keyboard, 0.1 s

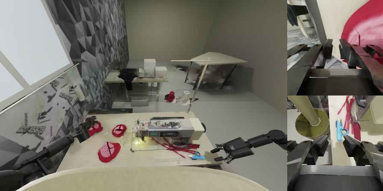R 498 748 283, -57 82 3, 5 0 100, 39. L -500 797 632, -20 67 72, -11 71 -70, 16. Base. Camera 844, 0 61 80, 100 0 0

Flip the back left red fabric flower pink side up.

R> x1 L> d1 r4 s1
